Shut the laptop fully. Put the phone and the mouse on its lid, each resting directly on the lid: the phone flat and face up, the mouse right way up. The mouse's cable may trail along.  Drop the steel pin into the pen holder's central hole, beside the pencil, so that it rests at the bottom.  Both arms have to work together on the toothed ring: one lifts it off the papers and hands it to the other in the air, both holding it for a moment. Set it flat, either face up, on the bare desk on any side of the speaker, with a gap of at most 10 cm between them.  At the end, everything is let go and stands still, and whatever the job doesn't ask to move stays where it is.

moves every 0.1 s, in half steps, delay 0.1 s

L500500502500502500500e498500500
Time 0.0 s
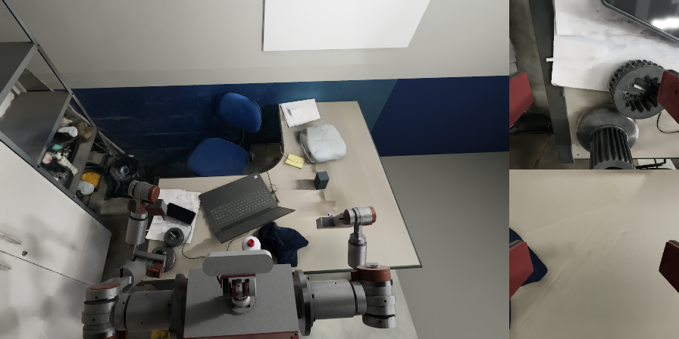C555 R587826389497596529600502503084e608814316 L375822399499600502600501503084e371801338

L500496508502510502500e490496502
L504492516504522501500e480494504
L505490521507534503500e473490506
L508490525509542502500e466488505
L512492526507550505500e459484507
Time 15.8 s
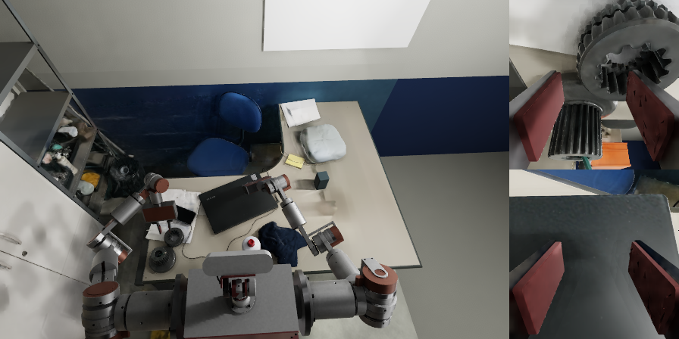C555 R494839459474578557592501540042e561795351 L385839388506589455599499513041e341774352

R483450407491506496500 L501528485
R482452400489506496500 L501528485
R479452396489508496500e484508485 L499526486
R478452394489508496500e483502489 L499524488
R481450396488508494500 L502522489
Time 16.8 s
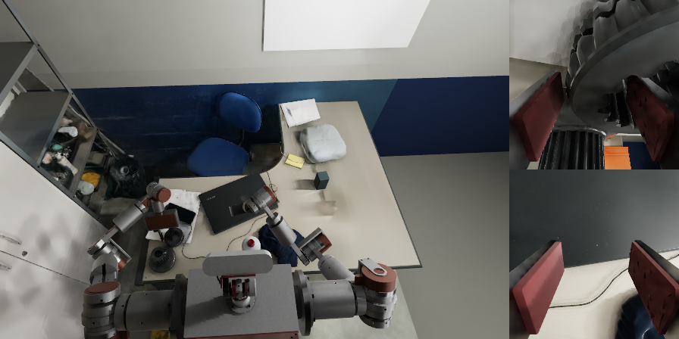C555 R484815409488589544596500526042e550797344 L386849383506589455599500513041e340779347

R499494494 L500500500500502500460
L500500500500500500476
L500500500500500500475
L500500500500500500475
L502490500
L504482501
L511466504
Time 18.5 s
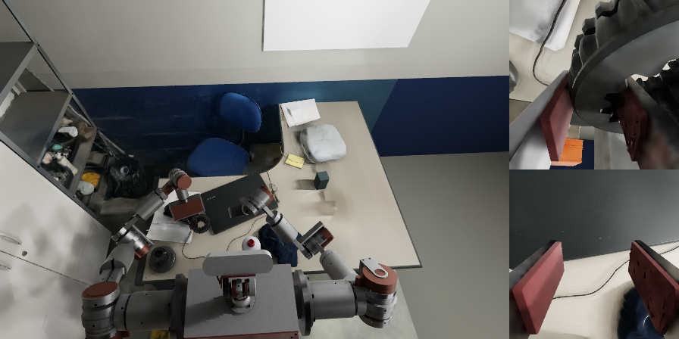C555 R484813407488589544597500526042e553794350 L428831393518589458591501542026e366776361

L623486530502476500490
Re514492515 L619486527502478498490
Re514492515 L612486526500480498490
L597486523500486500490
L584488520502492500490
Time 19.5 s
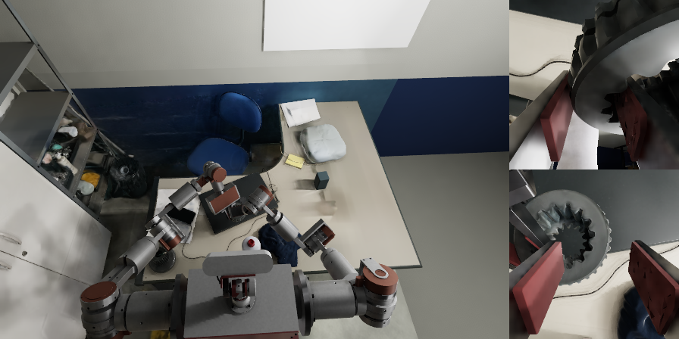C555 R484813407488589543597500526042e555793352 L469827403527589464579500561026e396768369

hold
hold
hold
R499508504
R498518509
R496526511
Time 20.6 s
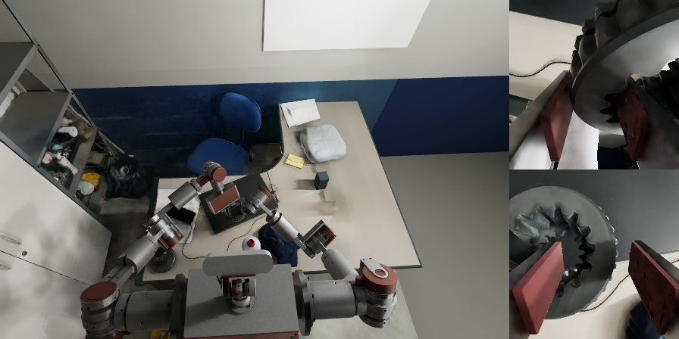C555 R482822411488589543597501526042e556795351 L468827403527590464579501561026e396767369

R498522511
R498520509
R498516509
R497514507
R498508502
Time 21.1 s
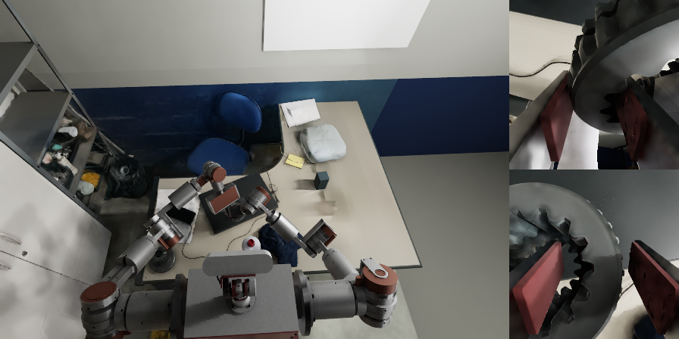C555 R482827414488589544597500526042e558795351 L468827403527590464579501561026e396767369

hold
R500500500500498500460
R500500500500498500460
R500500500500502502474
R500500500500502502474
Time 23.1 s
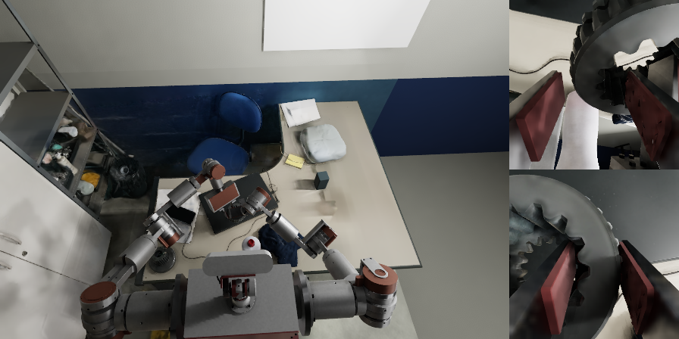C555 R482829413488590543596500527026e559796351 L467822405527590464580500561040e394765370

R528504506 L451480519507492511540e461482511
R554506514 L436498518510488518540e452494505
R585510522 L422512518511484522524
R604510526 L413522515513482524505
R615512528 L411526514514480526500
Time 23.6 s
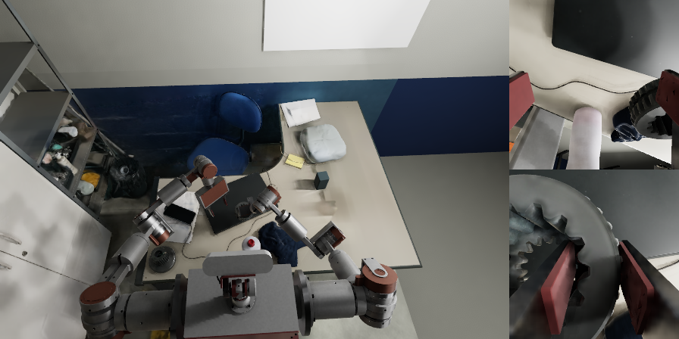C555 R495830416488589543596500527026e569798351 L452820410517595475571506570083e384763371

R615512528 L413526513514480526500
R615512528 L415524513513482524500e467534479
R617512529 L419522512515482521500e472540476
R617514529 L423522511517480521500
R617512527 L425522511519480520500
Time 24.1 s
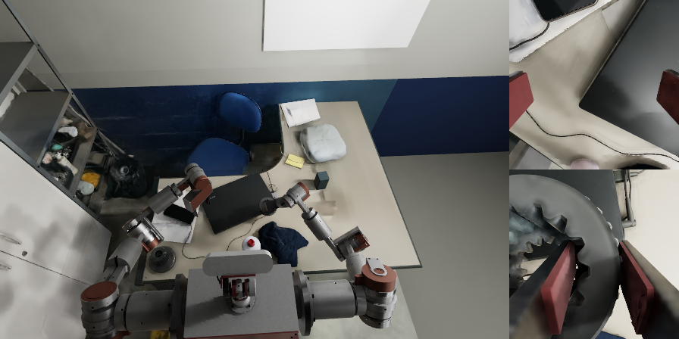C555 R526833424488590543596500527026e594801348 L429826414499600490555509583084e373770367

R617512527 L426520510519480520500
R617512529 L426520508519480520500e481540469
R617512527 L430522509517482519500e488546466
R617510527 L438526508514484515500
R610514526e555496471 L446528508510490510500
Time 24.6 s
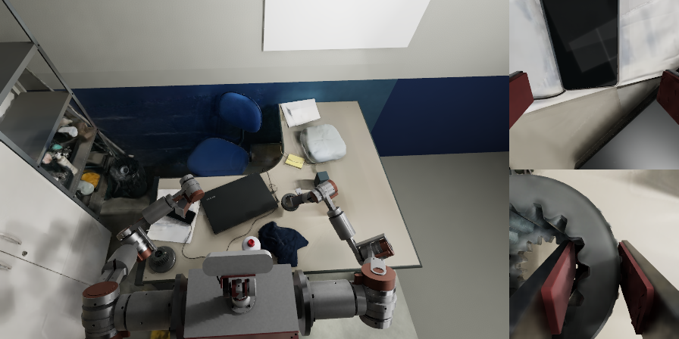C555 R560836432488590543596500527026e616800342 L408832417479598506536501593084e366779360

R606518525e547496471 L454532506506494507500
R593528520 L466530505e497530476
R582536520 L476526503e505530476
R561542515 L492516500
R543542509
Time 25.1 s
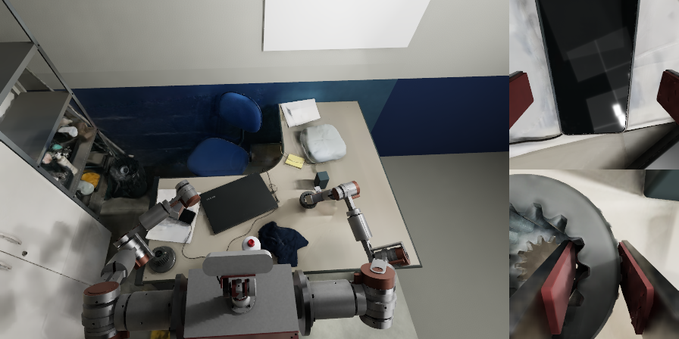C555 R584844438488590543596500527026e627798336 L400839418476597508534500594084e363784355

R523534503
R513524501
R504512501 Le507510494
Le507510494
hold
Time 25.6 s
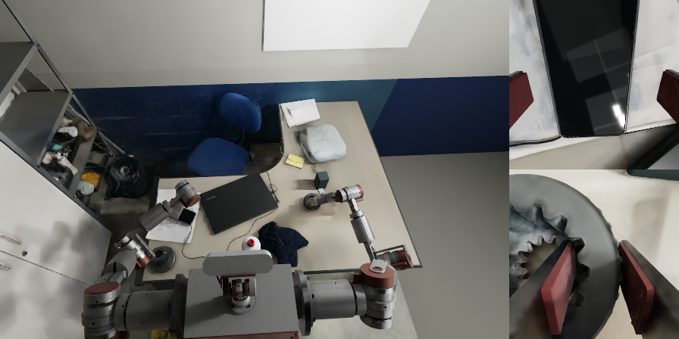C555 R587850439488590543596500526026e629799333 L400839418476597509534500594084e363785355

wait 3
R500502500
R500504500
R500504500
R500504500
R500504500
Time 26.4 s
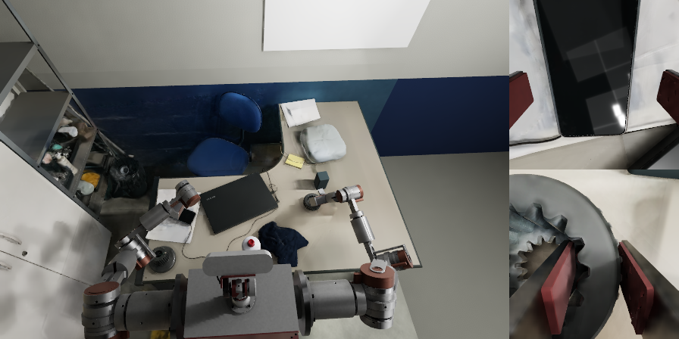C555 R587850439488590543596500526026e628799333 L400839418476597509534500594084e364785354

R500504500
R502506500
R500506500
R500506500
hold
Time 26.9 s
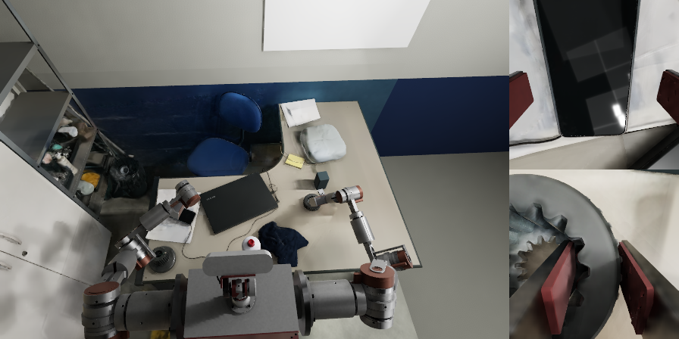C555 R587851439488589543596500526026e628799333 L400839418476597509534500594084e364785354

R500504500
R500506500
R500506500
R500500500
R500500500
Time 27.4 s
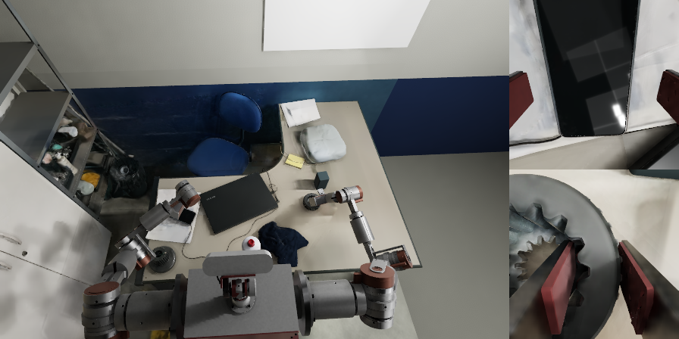C555 R587851440488589544596500526026e628799333 L400839418476597509534500594084e364785354

hold
hold
R502502498500500500514
R500502500500500500514
R500502500500500500508
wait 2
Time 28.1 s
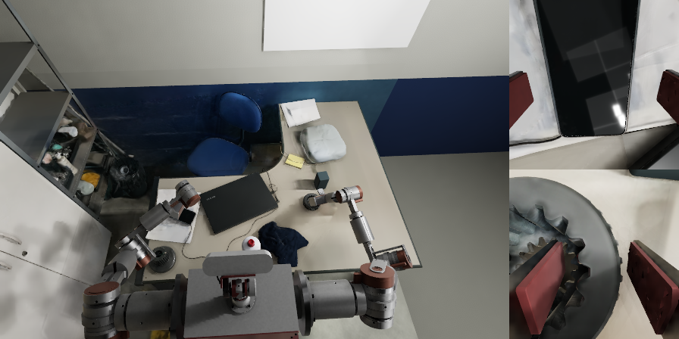C555 R587851440488589544597500526040e628799333 L400839418476597509534500594084e364785354

hold
R503488493 L498506498
R503474487 L496514499
R506462480 L494520499500498498500
R507452476 L492522500
R506442470500500500540 L492522500
R505436466500500500540 L494522499
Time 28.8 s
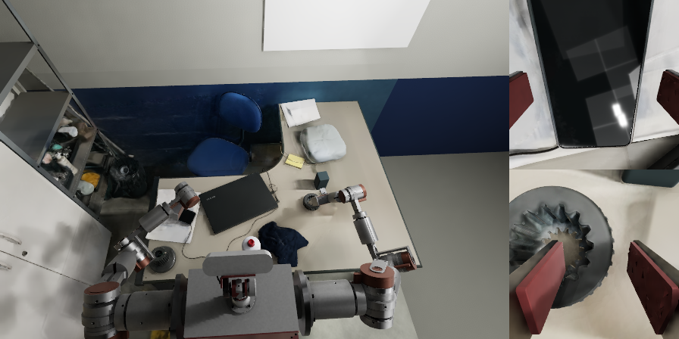C555 R587842435488589544596500526050e632798332 L399844418477597508533500594084e363786353

R505444468500500500524 L496520499
R504452472500500500505 L496518501e506512490
R501474485 L496514501e506512490
R500494498 L498512500
L498506500
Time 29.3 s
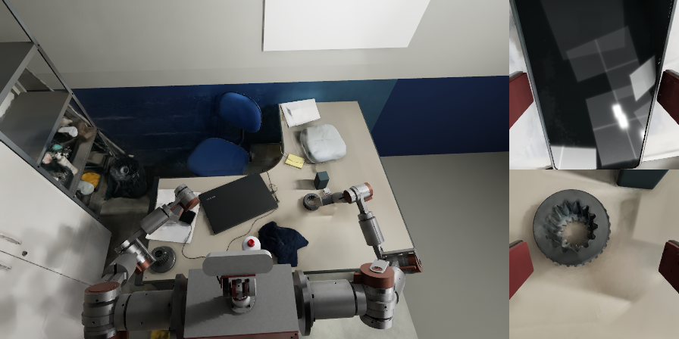C555 R588830428488589544597501526084e636796331 L397848418477597508533500594084e363789351

hold
L500500500500500498460
L500500500500500498460
L500500500500500500460
L502500500500500500460
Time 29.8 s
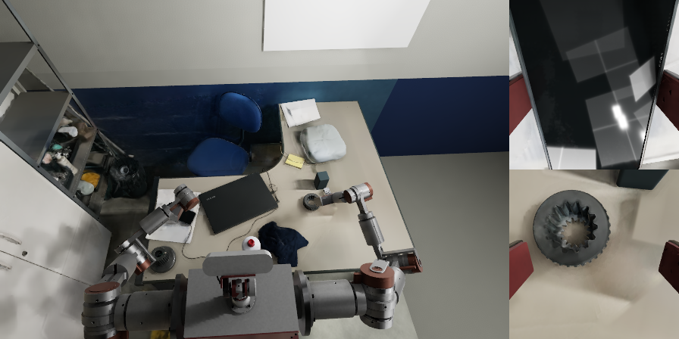C555 R588830429488589544597501526084e636796331 L397849418477597508533500595079e363789351

L500500500500500500460
L504492499
L510482500500502498490
L521472503497512497490
L531466503495520497490
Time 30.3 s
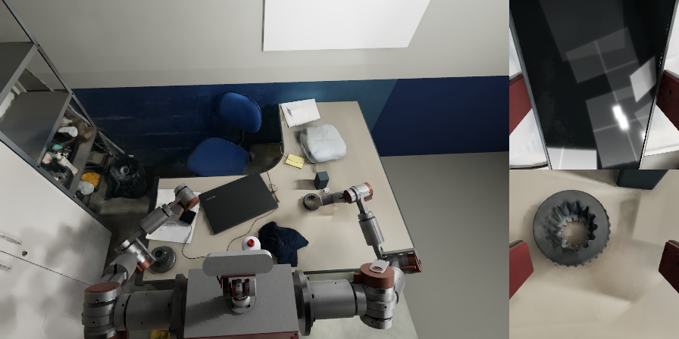C555 R588830429488589544597501526084e636796331 L398846418478597508535500594079e364788352

L547466508493526495490
L558470510490532492490
L572478512492532492490
L584486516494532491490
L598492517494534491490e568488522
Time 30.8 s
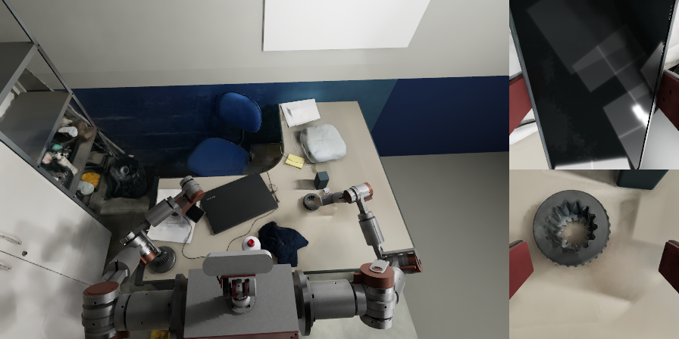C555 R588830429488589544597501526084e636796331 L414839420486599505560504580079e371782358

L604498518494534493490e578488519
L608500515494534491490
L606498517496534491490
L602500518496532491490
L602502516494530491490
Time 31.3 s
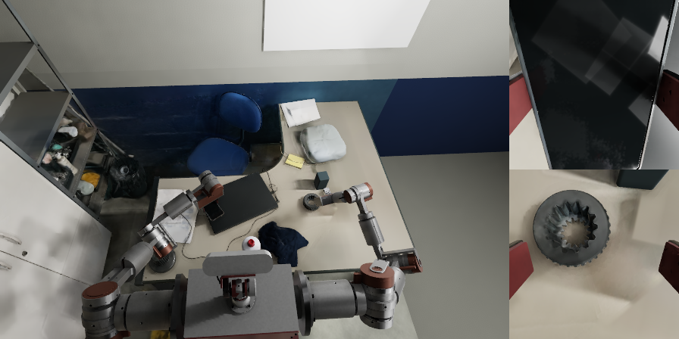C555 R588830429488589544597501526084e636796331 L444839425496600502585502553079e392775365

L594508516497522495490
L585516514499516496490
L566524510500510498490
L551528507
L531524503
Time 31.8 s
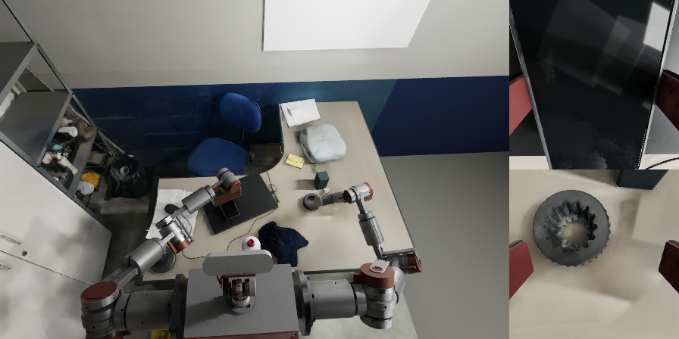C555 R588830429488589544597501526084e636796331 L464845428500600501591500542079e409767367

L517518502
L505508503
hold
hold
hold
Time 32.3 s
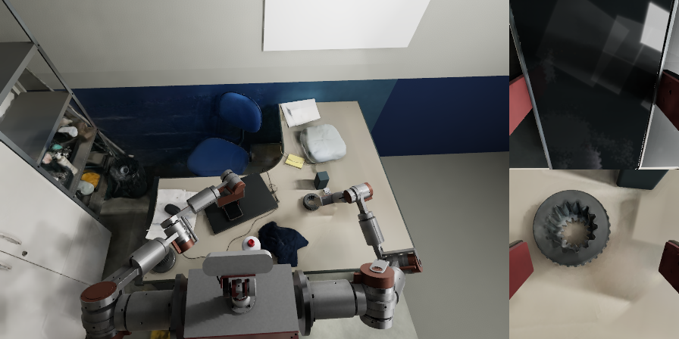C555 R588830429488589544597501526084e636796331 L466848429500600501591500541079e413766367

hold
L500502500
L500504500
L500506500
L500506500
hold
L502504500
L502504500
L500504500
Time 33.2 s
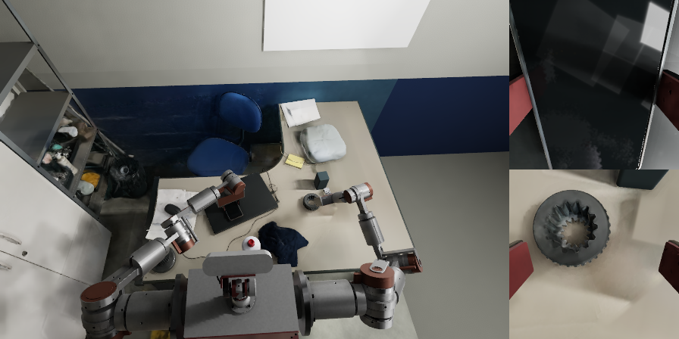C555 R588830429488589544597501526084e636796331 L466849429500600501591500541079e414766367

L498506500
L500504500
L500504500
L500506500
L500500500
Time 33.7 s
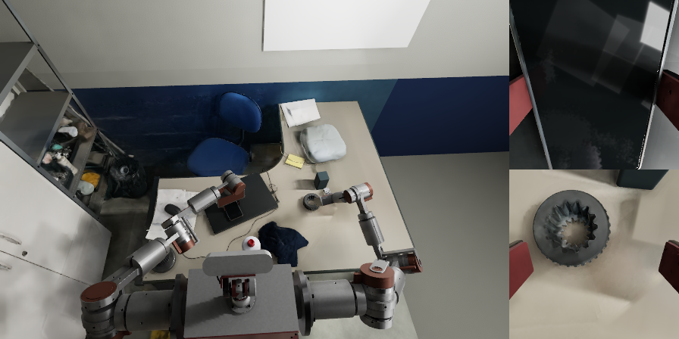C555 R588830429488589544597501526084e636796331 L466849429500600501591500541079e414766366

L500500500
hold
L500500500
hold
L500500498500500500514
L500500498500500500506
hold
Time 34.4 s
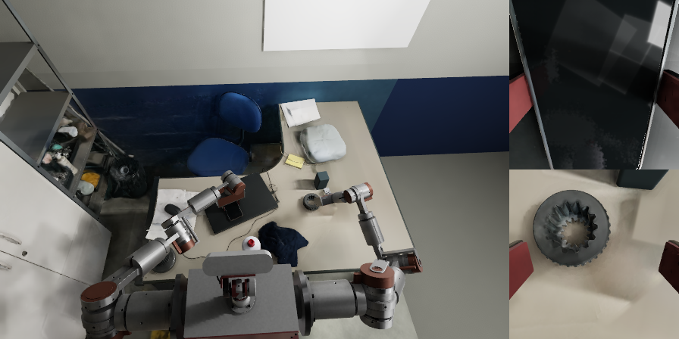C555 R588830429488589544597501526084e636796331 L466850429500600501591500541087e414766366

hold
hold
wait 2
L498488500
L494476501
L473468500500492498500
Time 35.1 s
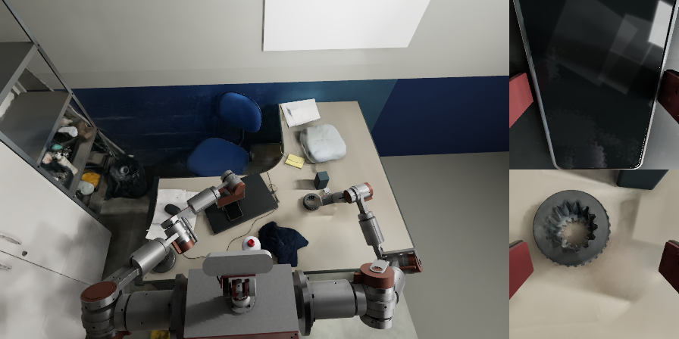C555 R588830429488589544597501526084e636796331 L466848429500600501591500541085e412766367

L454462498497486497500
L424466499497482497500
L405466499497478495500
L395470497495476495500
L393470497495474495500
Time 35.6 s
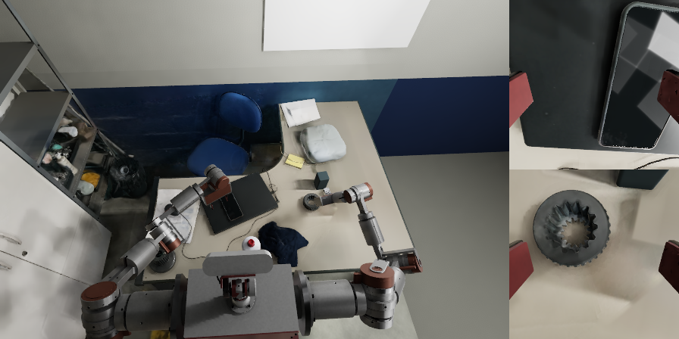C555 R588830429488589544597501526084e636796331 L448838428504600499583498555085e394771367

L391478498495474495500
L389488498495476495500
L388498496495476495500
L388506496495476497500
L387508497495478497500
